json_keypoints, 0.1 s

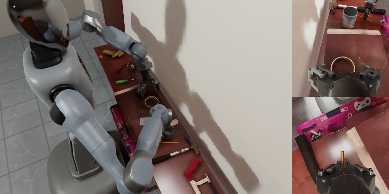R 354 -256 26, 0 1 -100, 40 92 1, 6. L 444 12 84, 5 -50 -87, -99 -10 0, 103. Camera 82 -748 1201, 23 55 -80, 92 -40 0
{"right": {"points": [354.2, -257.5, 145.5, 349.0, -268.4, 25.4, 359.6, -244.1, 25.6]}, "left": {"points": [437.6, 72.1, 188.1, 382.9, 6.0, 84.2, 504.9, 18.6, 84.3]}}

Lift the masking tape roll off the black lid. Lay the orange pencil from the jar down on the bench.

{"right": {"points": [353.3, -259.2, 134.7, 348.4, -267.6, 14.7, 356.5, -249.3, 14.7]}, "left": {"points": [437.2, 72.7, 188.0, 382.4, 6.6, 83.9, 504.9, 19.7, 84.1]}}
